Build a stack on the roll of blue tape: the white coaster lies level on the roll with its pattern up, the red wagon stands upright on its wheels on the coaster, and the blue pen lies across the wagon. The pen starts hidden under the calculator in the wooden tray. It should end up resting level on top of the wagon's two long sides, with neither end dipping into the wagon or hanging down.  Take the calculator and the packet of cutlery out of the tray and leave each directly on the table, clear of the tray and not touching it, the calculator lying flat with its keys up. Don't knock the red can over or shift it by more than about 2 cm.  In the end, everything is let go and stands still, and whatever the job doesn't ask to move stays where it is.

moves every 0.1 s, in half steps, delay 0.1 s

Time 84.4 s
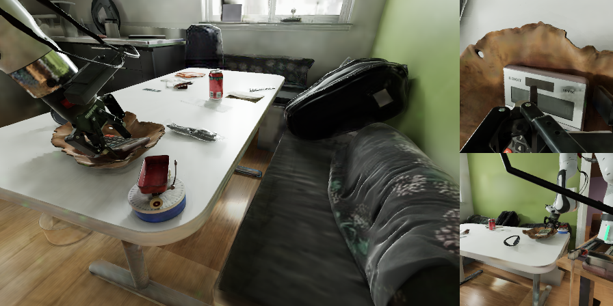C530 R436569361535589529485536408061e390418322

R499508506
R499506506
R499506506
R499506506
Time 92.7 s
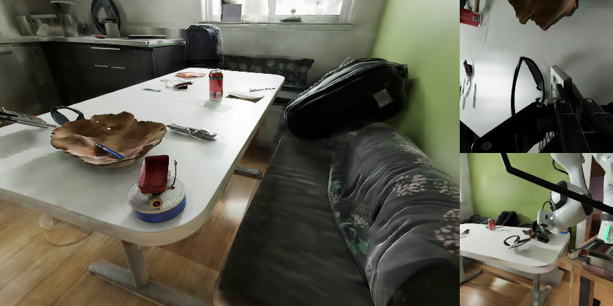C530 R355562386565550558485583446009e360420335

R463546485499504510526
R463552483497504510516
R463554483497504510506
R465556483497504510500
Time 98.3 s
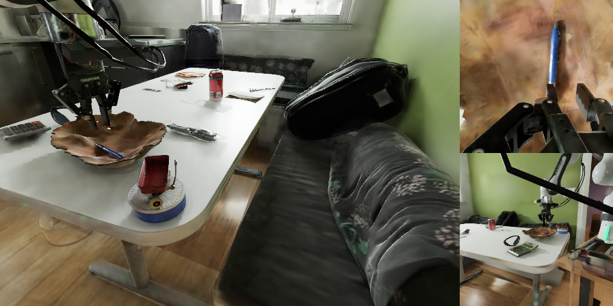C530 R421558368501600499444500417028e386406301

R495508508500496504500
R498508504
R498506502
hold
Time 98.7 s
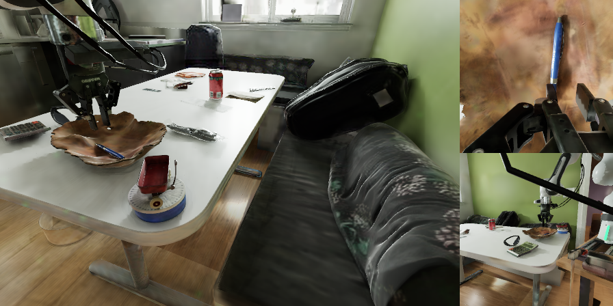C530 R420559370499600500446499416028e387407301

hold
R502498496
R503498494
R503498494
R503498494
R503498494
R503498494
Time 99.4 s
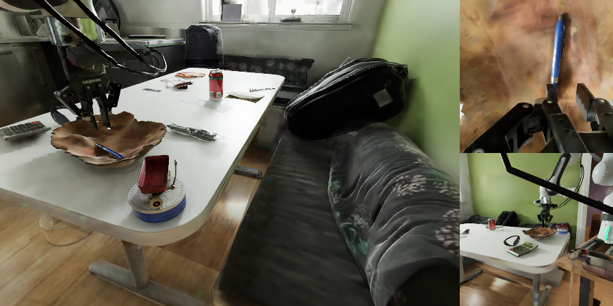C530 R420559370499600500446499416028e388407302

R502498496
R502498496
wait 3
R504520498500502500500
R506542497
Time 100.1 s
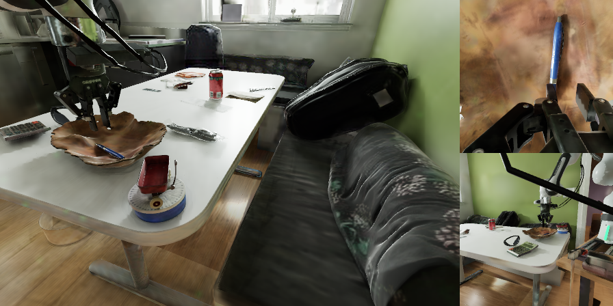C530 R420560369499600499446498416028e389408302

R506564497500506500500
R502582504504508502500
R497584514506508503500
R492578517508506505500
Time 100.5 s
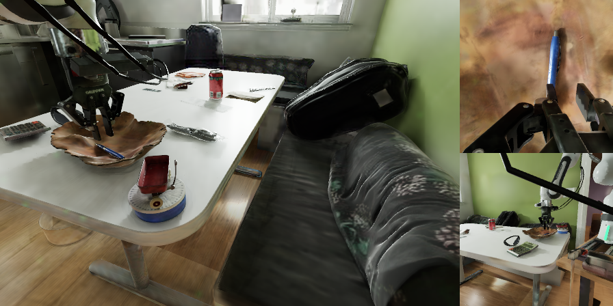C530 R423567366501600496446497416028e393410305

R492562521508506505500
R492546521508506503500
R494534520506506503500
R492530517506504503500
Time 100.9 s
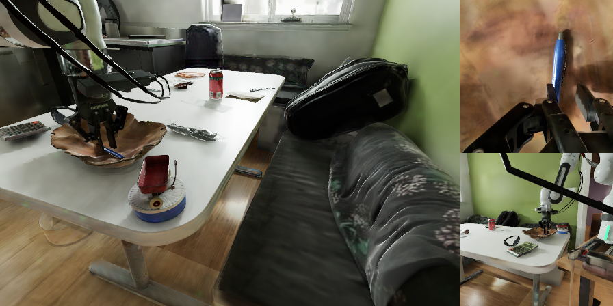C530 R422573367500600496445497416028e398415308

R492524517506504503500
R491520515508504503500
R491518515508504501500
R491516513508504501500
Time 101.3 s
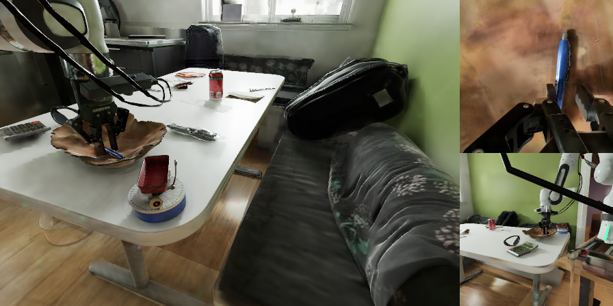C530 R423574367499600496445497416028e399416309

R491514513506506503500
R489514513506506503500
R491512511506504503500
R493510507
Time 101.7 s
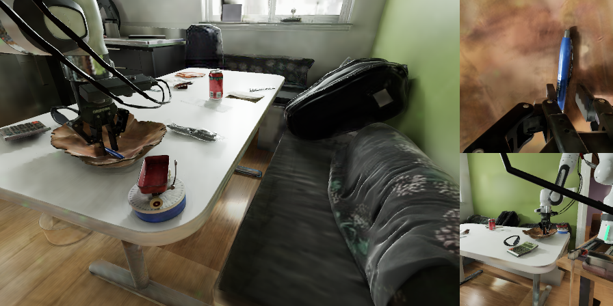C530 R422575368499600498444498417028e399416309

R498506504
hold
hold
R502500496
